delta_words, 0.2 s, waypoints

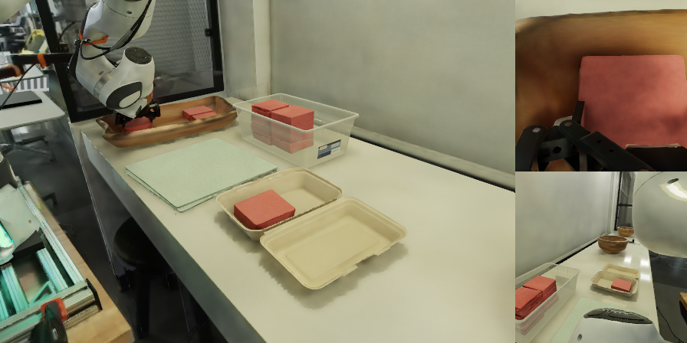R -437 382 1156, -34 76 56, 86 0 52, 88. Camera 409, -2 45 89, 100 5 0

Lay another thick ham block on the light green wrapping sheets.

R right 1 up 1 tipaway 0
